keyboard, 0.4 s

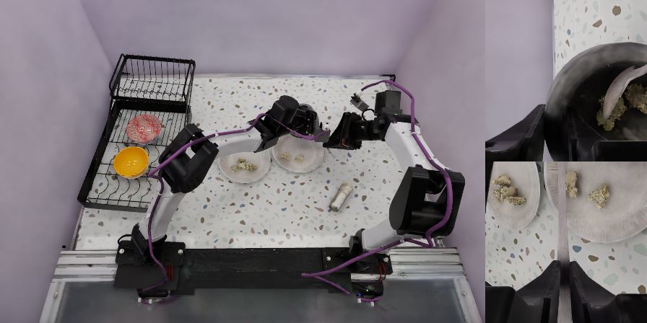R 269 797 511, -61 67 42, 77 64 8, 9. L 212 790 629, 76 34 55, -1 86 -51, 17. Camera 942, 1 87 49, 100 -1 0

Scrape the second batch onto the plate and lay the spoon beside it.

R> x9 L> a2 w3 x17
